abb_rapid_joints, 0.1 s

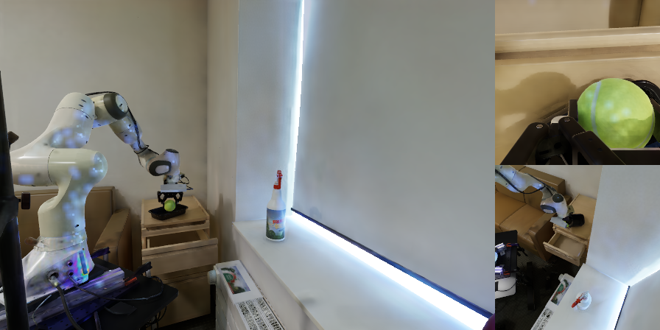R joints 41 43 -26 -105 52 146 -70, 647 203 82, 14 21 -97, -74 68 4, 65. Camera -383 -814 522, 89 44 -13, 45 -89 2
MoveAbsJ [40.8,43.0,-26.3,-104.5,52.1,146.2,-69.7], vmax, fine, tool0;
g_MoveTo 64.6;

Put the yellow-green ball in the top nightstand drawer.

MoveAbsJ [44.5,40.5,-30.4,-110.3,48.7,147.3,-65.0], vmax, fine, tool0;
g_MoveTo 24.9;
